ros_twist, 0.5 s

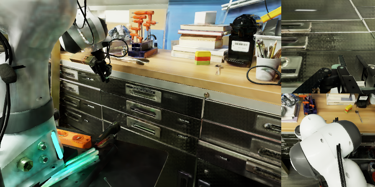R 574 166 272, 32 -9 -94, 24 97 -1, 23. Camera -294 -398 584, 86 37 -35, 40 -92 0

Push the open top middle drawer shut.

twist: {linear: {x: -0.041, y: 0.008, z: 0.070}, angular: {x: 0.05, y: 0.24, z: 0.01}}
gripper: {position: 0.088}
